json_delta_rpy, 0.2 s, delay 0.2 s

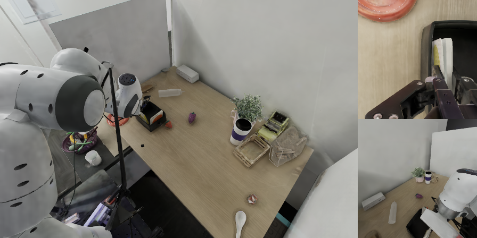R 517 378 114, 16 27 -95, 99 0 17, 14. Camera 212 -241 868, 45 43 -78, 70 -72 0

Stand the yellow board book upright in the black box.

{"arm": {"position": {"x": 0.0, "y": -0.3, "z": 0.7}, "grip": 0.00}}
